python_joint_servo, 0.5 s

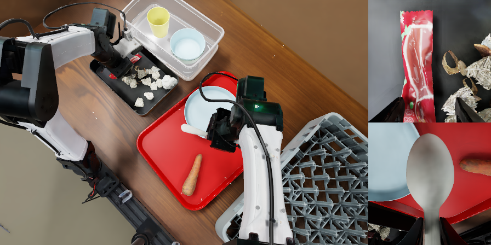R joints 36 123 108 -72 -20 94, 305 52 120, -19 32 -93, -85 -53 -1, 16. L joints 36 103 57 -33 8 34, 295 425 27, 25 0 -97, 0 -100 0, 46. Camera 142 4 772, 20 18 -96, 70 -72 1
right.servo_j([0.627, 2.144, 1.878, -1.253, -0.355, 1.644])
right.gripper.move(0.016)
left.servo_j([0.630, 1.792, 0.996, -0.580, 0.140, 0.600])
left.gripper.move(0.046)

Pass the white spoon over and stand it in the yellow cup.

right.gripper.move(0.012)
left.servo_j([0.616, 1.553, 1.027, -0.750, 0.304, 0.413])
